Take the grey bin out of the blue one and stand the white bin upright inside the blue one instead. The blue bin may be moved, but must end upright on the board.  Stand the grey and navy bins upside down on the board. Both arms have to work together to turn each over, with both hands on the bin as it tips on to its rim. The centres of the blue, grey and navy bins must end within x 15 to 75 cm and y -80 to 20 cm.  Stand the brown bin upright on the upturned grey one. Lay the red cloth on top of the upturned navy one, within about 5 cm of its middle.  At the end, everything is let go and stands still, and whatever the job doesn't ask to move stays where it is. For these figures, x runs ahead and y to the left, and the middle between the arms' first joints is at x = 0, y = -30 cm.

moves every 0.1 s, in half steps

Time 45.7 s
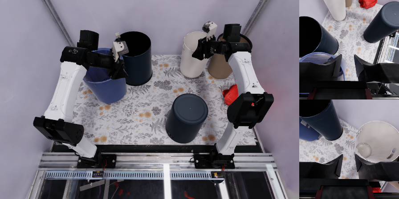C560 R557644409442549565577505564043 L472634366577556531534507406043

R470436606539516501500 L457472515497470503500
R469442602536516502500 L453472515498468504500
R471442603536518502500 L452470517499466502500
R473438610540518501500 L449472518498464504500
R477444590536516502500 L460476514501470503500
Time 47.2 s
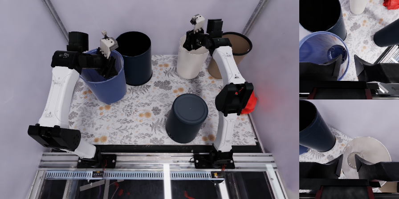C560 R549647429451545574583498556043 L458635370559562552563504422043

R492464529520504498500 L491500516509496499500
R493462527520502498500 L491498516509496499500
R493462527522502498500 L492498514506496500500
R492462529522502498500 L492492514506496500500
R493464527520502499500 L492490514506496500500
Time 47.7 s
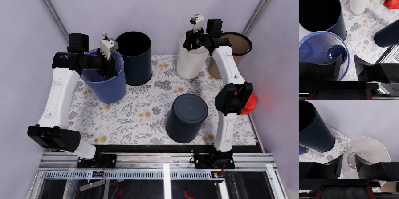C560 R549647430452545575583497555043 L458636370559561552563505423043

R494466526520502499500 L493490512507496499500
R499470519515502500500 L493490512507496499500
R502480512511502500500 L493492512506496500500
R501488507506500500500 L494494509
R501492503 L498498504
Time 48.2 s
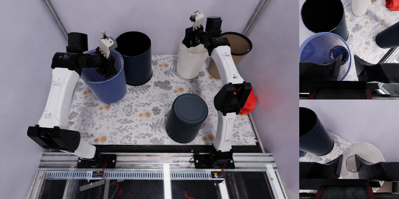C560 R548643433452539579584493554043 L457635372558560555564507424043

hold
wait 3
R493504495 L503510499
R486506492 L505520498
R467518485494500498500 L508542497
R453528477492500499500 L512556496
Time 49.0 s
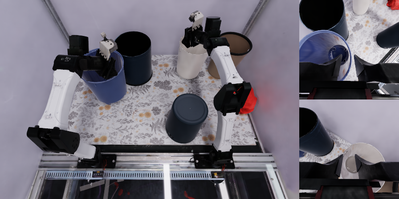C560 R547644433452539579584493554043 L457639372557561555565506425043

R456524476492500499500 L511542500
R474528479491500496500 L509532504
R497516486493504497500 L510520508
R513518490493504497500 L507522505
R513520490493504497500 L507518503
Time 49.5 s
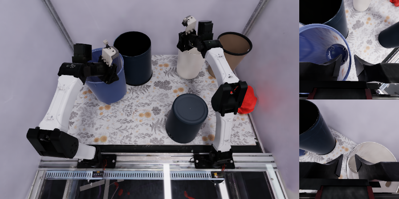C560 R541649431452543576583493556043 L457647371557561555566506425043

R511526489491504496500 L509512506
R509532489491504496500 L509508504
R509534489489502495500 L508510501
R507536488489502495500 L509510499
R506526490491502496500 L508508497
